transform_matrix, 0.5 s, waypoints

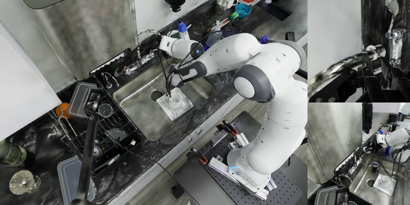R 733 -47 353, 80 -7 -59, -59 4 -80, 19. Camera 139 476 1204, 35 -29 -89, -64 -77 0
matrix: -0.084 -0.593 0.801 0.733 -0.996 0.041 -0.074 -0.047 0.011 -0.804 -0.594 0.353; gripper: 0.019

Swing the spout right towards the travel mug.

matrix: -0.090 -0.589 0.803 0.742 -0.996 0.054 -0.073 -0.052 0.000 -0.807 -0.591 0.348
